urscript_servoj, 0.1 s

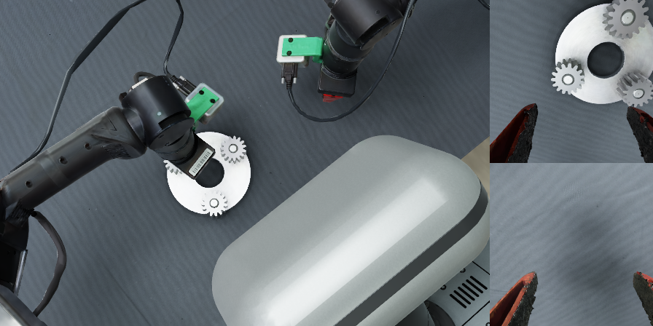R joints 23 128 -43 -23 -86 43, 313 -237 99, 5 5 -100, 68 -73 0, 68. L joints -28 168 -72 15 91 -19, 365 24 114, 0 0 -100, -98 -22 0, 68. Camera 166 62 1037, 13 -11 -98, -64 -77 0
servoj([0.3965, 2.2400, -0.7548, -0.3979, -1.4977, 0.7477]) # right
rq_move(67) # right
servoj([-0.4826, 2.9347, -1.2546, 0.2700, 1.5861, -0.3382]) # left
rq_move(68) # left

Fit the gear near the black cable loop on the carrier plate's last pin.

halt
